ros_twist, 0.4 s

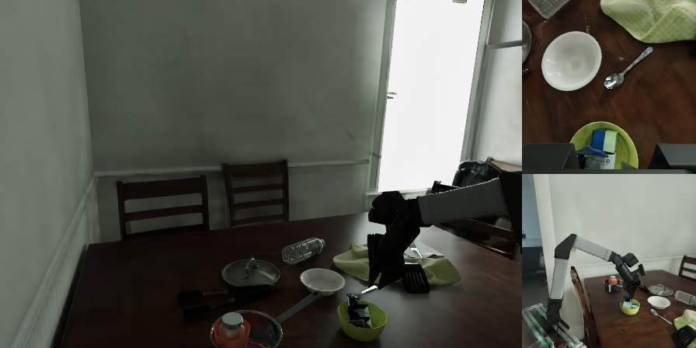R 366 -225 125, 43 -35 -83, -80 -58 -17, 23. Camera 119 568 572, 60 -77 -22, -78 -62 3

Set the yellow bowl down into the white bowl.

twist: {linear: {x: -0.063, y: 0.012, z: -0.032}, angular: {x: -0.11, y: -0.18, z: 0.17}}
gripper: {position: 0.020}
